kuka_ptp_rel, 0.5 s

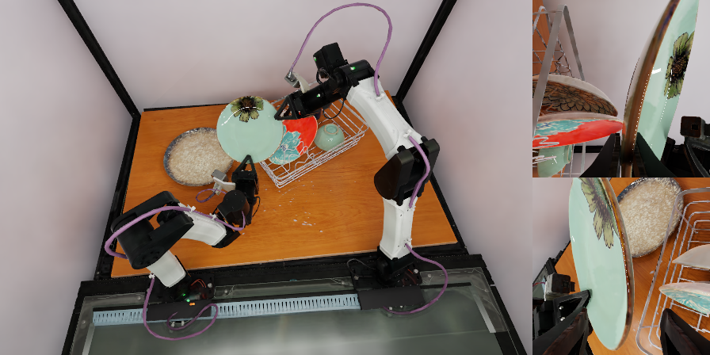R joints 19 116 125 -68 -43 -1, 401 -31 291, 10 78 -62, 60 -54 -59, 48. L joints -55 93 24 76 -45 -88, 314 77 201, 99 -15 8, -7 5 100, 5. Camera -161 36 883, 52 -1 -86, -6 -100 -3

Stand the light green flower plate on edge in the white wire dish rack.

R: PTP_REL {A1 1.30, A2 0.07, A3 -2.36, A4 3.16, A5 0.72, A6 1.13}
R: GRIP(48.4)
L: GRIP(0.0)
